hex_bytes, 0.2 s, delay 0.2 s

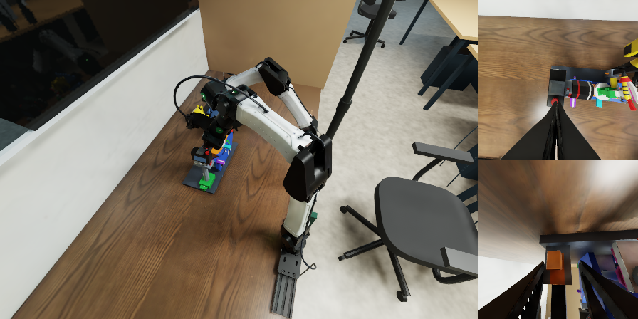R -127 738 734, -29 76 -58, 90 1 -43, 49. L -109 527 476, -48 87 12, 26 1 97, 0. Camera 782, 0 79 62, 100 0 0

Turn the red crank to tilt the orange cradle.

7EF80B6ED7F78287FA7B3800800800800800800FFF
